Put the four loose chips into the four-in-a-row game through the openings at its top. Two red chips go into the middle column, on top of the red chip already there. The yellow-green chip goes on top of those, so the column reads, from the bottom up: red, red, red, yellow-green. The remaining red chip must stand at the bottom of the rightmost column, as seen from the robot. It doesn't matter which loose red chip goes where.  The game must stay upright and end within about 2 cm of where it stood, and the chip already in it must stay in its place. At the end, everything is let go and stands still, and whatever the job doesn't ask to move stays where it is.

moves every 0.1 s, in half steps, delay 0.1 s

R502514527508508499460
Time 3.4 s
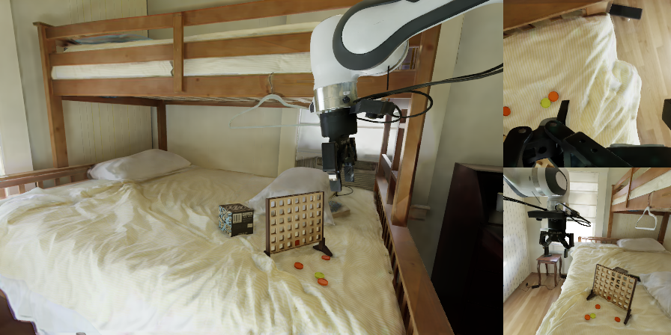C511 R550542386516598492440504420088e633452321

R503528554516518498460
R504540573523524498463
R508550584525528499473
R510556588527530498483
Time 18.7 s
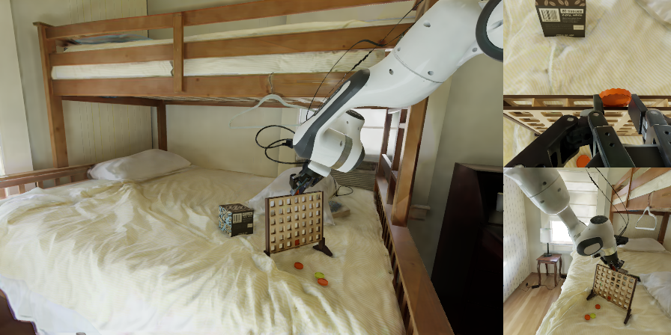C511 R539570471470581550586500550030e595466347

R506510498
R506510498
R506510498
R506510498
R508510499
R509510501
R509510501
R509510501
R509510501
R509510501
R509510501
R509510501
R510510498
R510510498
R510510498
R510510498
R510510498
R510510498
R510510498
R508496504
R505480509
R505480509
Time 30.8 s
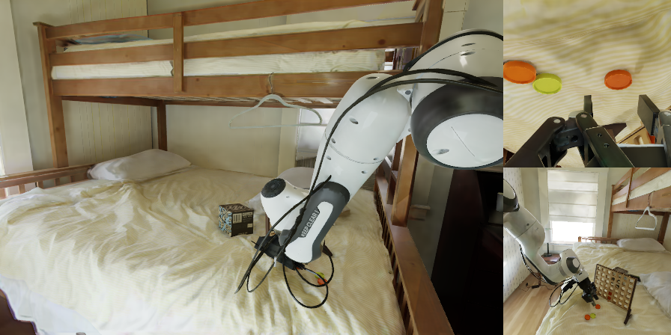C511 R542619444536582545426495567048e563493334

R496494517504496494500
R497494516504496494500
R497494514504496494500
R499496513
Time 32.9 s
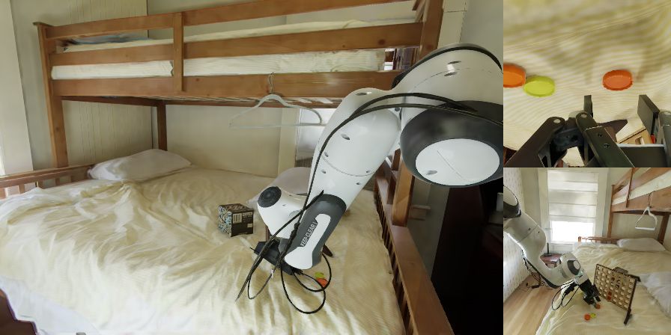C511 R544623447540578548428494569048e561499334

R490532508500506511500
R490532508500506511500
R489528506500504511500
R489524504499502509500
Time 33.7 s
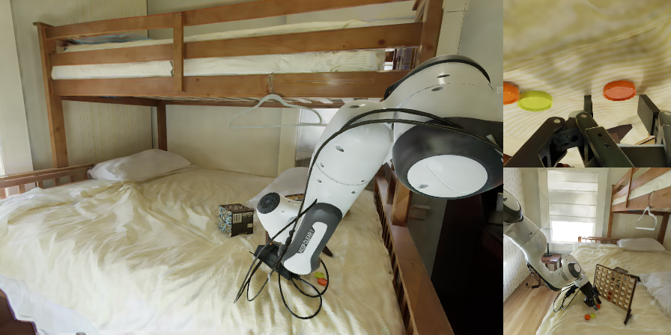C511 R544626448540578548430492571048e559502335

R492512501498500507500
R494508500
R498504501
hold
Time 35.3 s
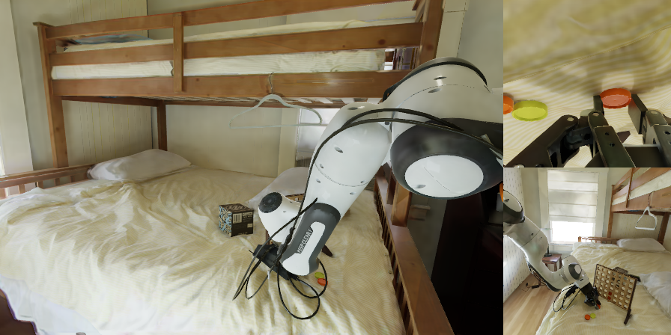C511 R543628449537580548430490571030e559502336

R502484495498510511470
R503464490498520524490
R504442488498530535490
R509424484497536542490
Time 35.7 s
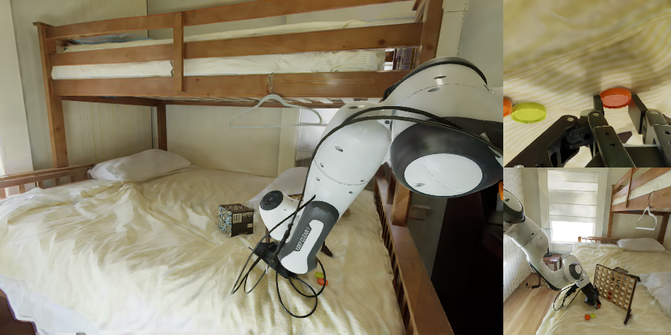C511 R543627449535581546434487574030e560501337

R513410478495538544490
R517402477493540545490
R521400475493540545490
R522402474493542543490
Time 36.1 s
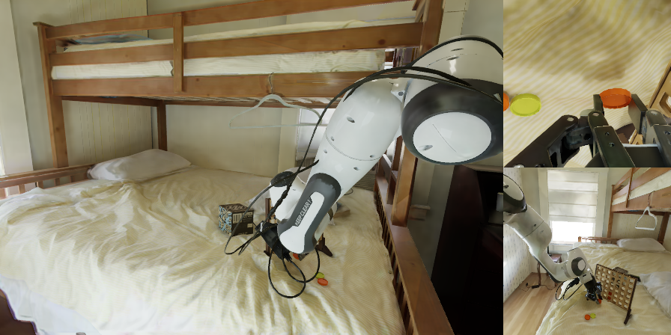C511 R542618451526587541451475584030e565492339

R522406474493542543490
R521410475493542543490
R521414475493544543490
R519414478493544543490
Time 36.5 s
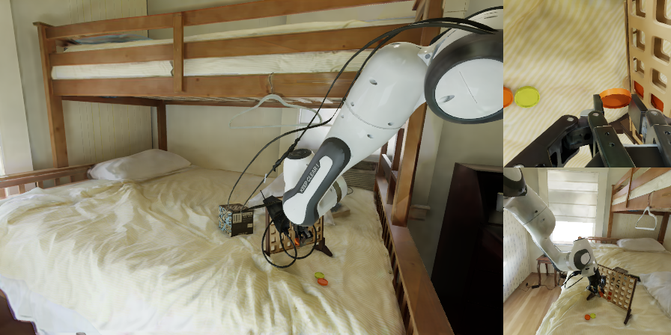C511 R543606451515592536474468591030e574481341

R520416480494544541490
R519418482494544541490
R519420482494544541490
R517422483494544541490
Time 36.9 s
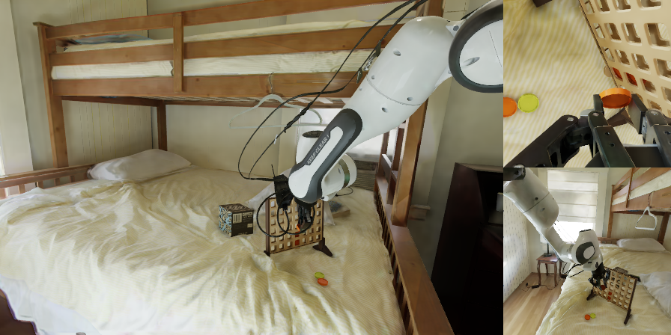C511 R543595454504594534499466594030e582473342

R516422485494544541490
R516424485492544541490
R514426486492546541490
R511428485493546539490
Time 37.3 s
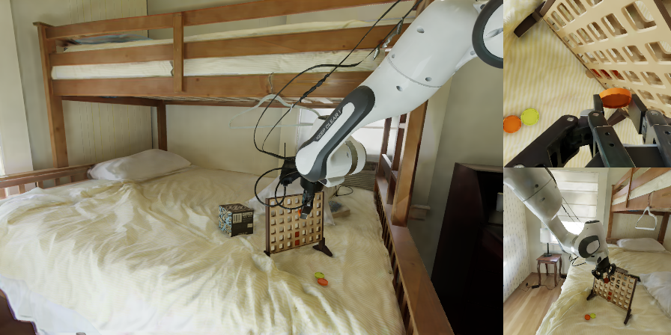C511 R544583457493594534524468592030e590467342

R508430488493546539490
R505434490493546539490
R502438495493546539490
R504440499495546538490
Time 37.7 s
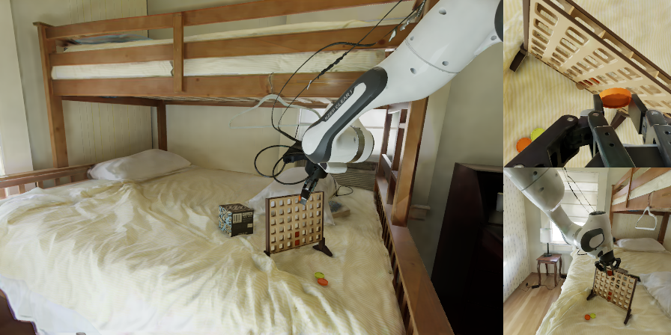C511 R545572461484591537548474584030e597463341

R500444506495546538490
R496448512498546539490
R488464519497544537490
R484478521497538533490
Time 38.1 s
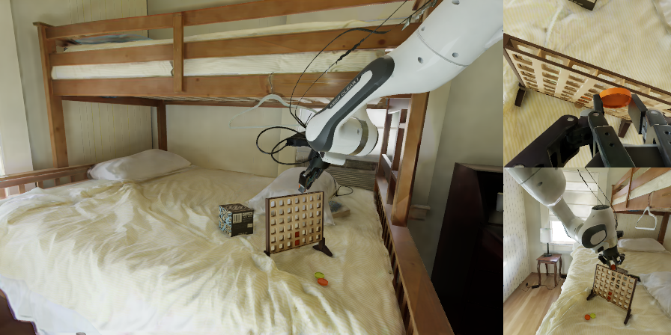C511 R544564466477587543569484571030e600461341

R481490524497534527490
R489498517498524518490e477512500
R490508514499522513490
R489514511498518511490
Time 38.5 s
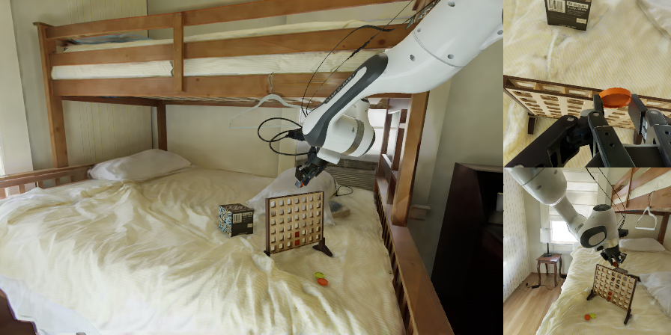C511 R542561469472584546580494560030e599462342

R488516509499516509490
R491516510499516509490
R493512511500516511490
R493512511500516511490
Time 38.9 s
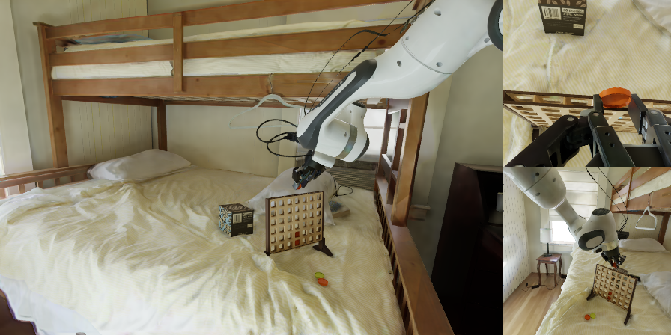C511 R541564471472583549584497554030e595464342

R493508509500514511490e478514500
R494504507500510506490e482510498
R495498504500506504490
R496496500
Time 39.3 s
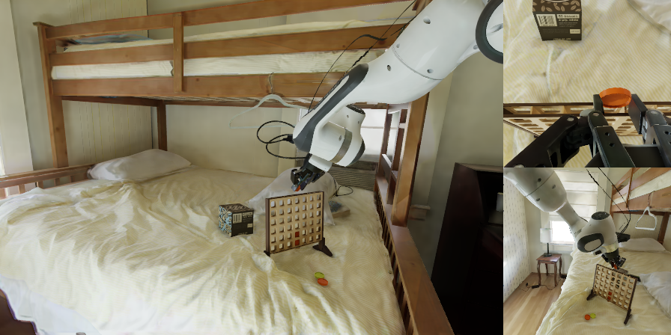C511 R540566472471581550587500549030e592466343

R497494497
R499494496
R499494496
R500494496
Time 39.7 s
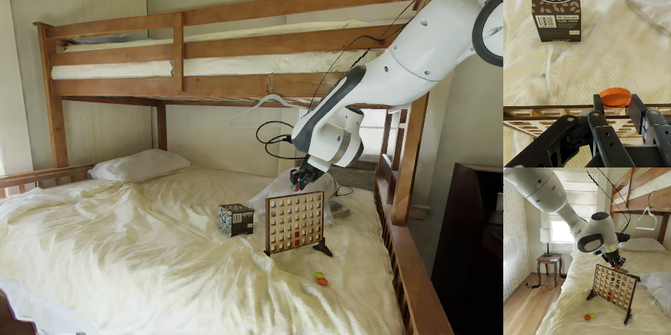C511 R540566473472581551587500549030e591467343

R500494494
R500496494
R500496494
R500496494
R500498494
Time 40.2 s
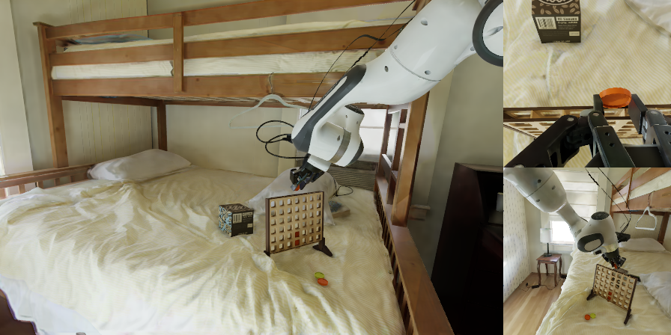C511 R539566473471581551588501548030e591467343

R500500494
R502500493
R502502495
R502502495
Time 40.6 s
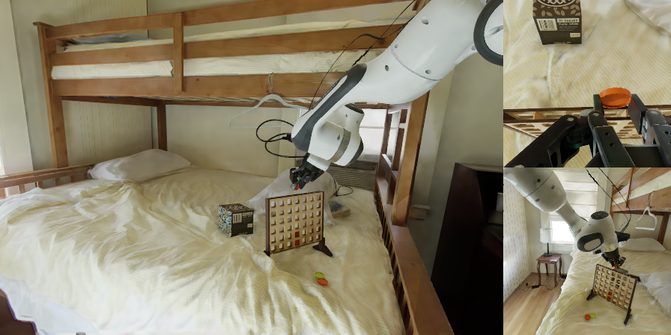C511 R539565473471581551588501548030e591467343

R504504494
R502504495
R502504495
R501502497
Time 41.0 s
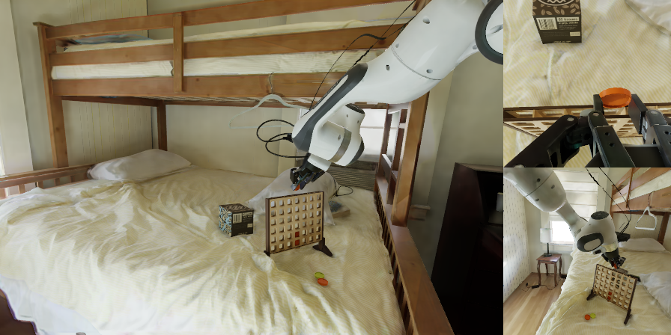C511 R540565472471581551588502548030e592466343

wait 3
R501506497
R502512495
R502512495
R501512497
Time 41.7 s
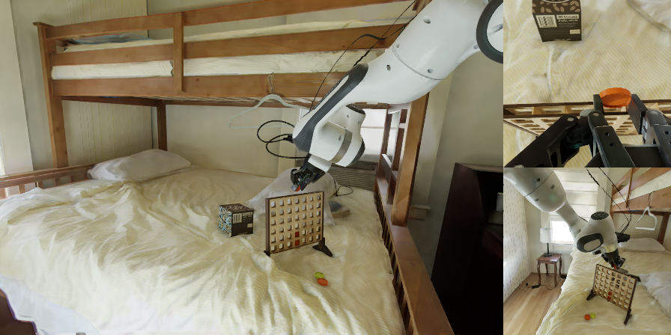C511 R540567471471582550588502547030e592466343

R500512500
R499510503
R501512504
R503512507
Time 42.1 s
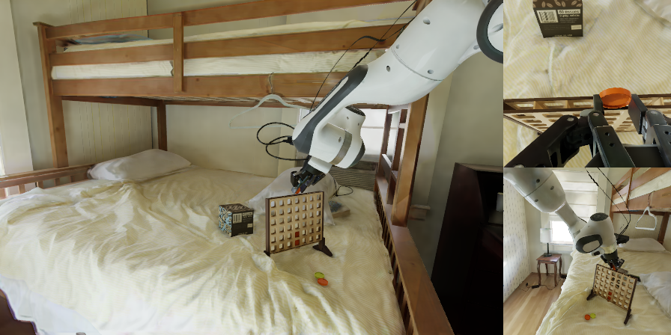C511 R540568470471582549588502547030e592466343

R505512509
R504508511
R504506511
R504506511
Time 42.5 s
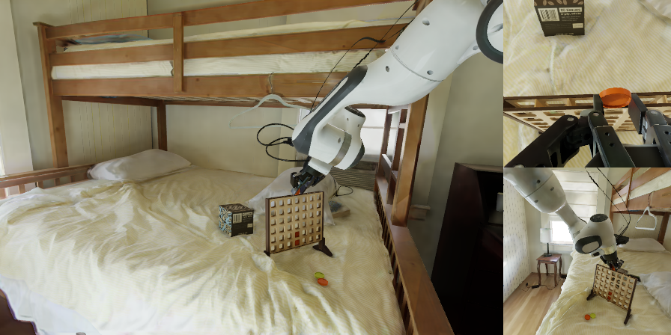C511 R539569470471582549588503548030e592466343

R504506511
R506506511
R506506511
R505506509
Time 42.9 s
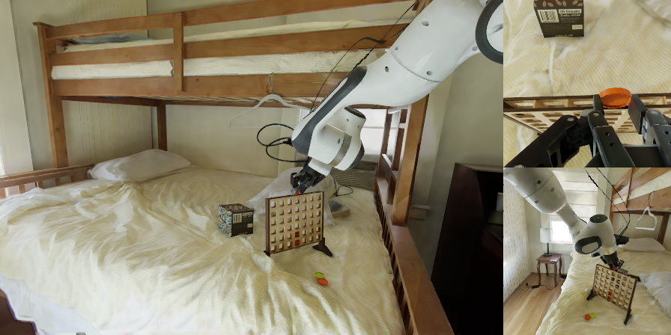C511 R540569470471581550588502548030e592466343

R504506505
R501506504
R501504502
hold
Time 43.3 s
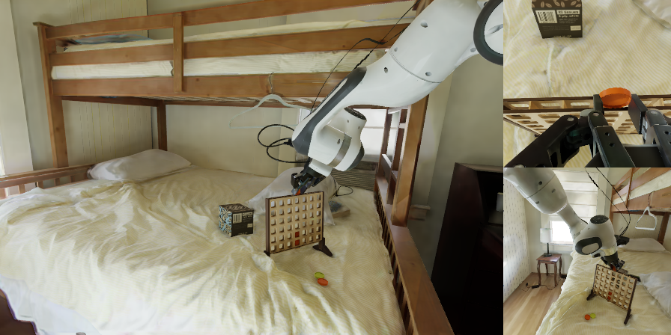C511 R540569471471581550588502548030e592467344

hold
R496498501
R496498501
R496498501
R496498501
R496498501
R496498501
R496498500
R498498501502500499518
R498498501500500500518
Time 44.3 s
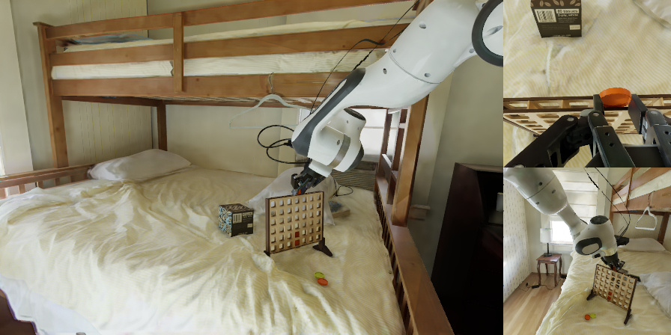C511 R540570471471581550588501548030e591467344

R501498502500500500518
R501498502500500500511
R511492485500488489500
R520486467500476477500
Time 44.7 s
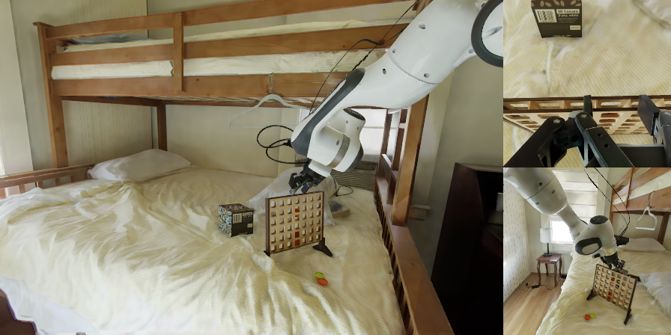C511 R540570471471581551587501549048e591467344

R527492447499464468500
R533502430497460465500
R536518420493458464500
R537528416492458462500
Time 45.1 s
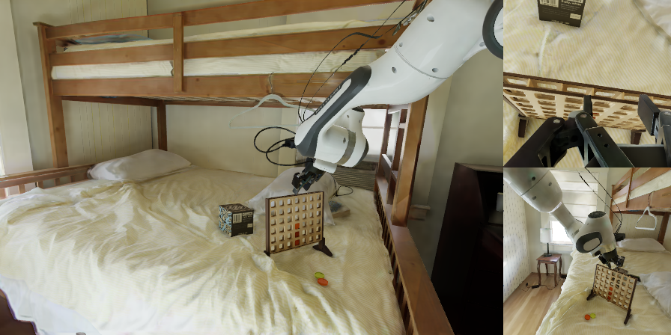C511 R543567468477584549578485561048e592465339

R535536416490456463500
R534544419492454462500
R531550424493454464500
R531554429493454464500
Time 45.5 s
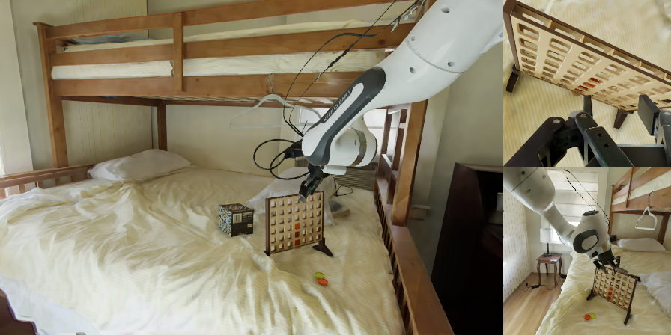C511 R546571459486588545560472575048e593464334

R528558434492452462500
R528558438492452462500
R528560444492454460500
R530562448493454460500
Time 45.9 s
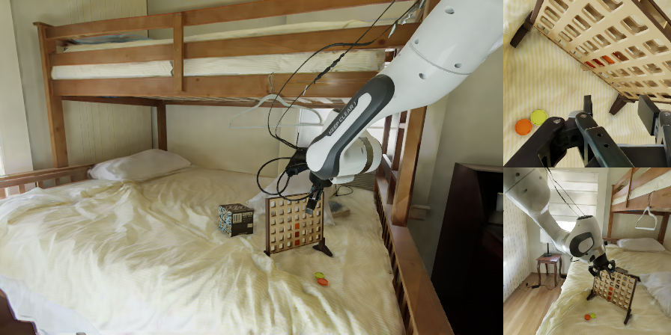C511 R549578451493591541537464586048e592464332

R527564452495454459500
R525568452497454458500
R523570453496454456500
R522572457496454456500
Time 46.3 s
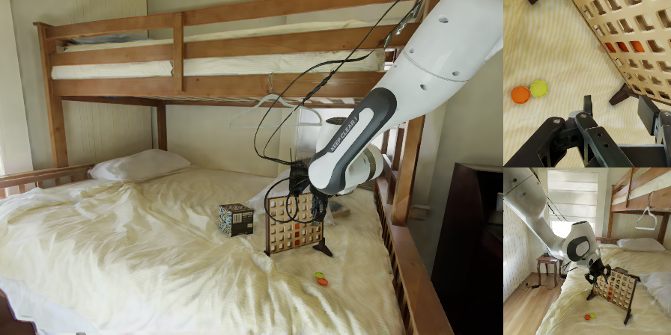C511 R552586446502592539510461591048e589466330

R521572460496454456500
R523572464496454456500
R522572468496454456500
R523572470497454458500
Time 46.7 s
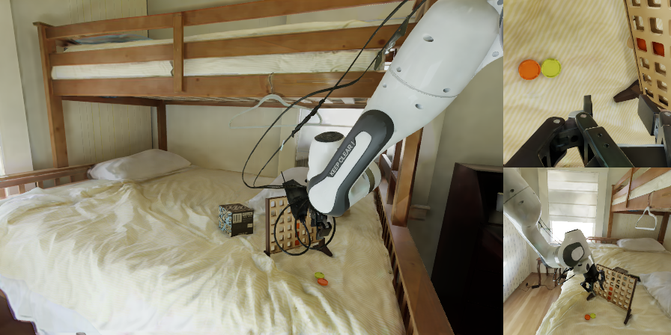C511 R553595441512591541483462591048e583470327

R522574474497454458500
R521574477497454458500
R521576481497454458500
R520576484497452458500
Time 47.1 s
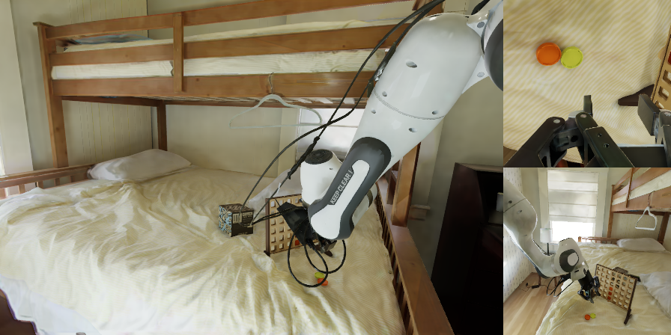C511 R554604436522587543457469585048e576476325

R517576489497452458500
R514576492498452460500
R512558498498466471500
R509554501498468473500
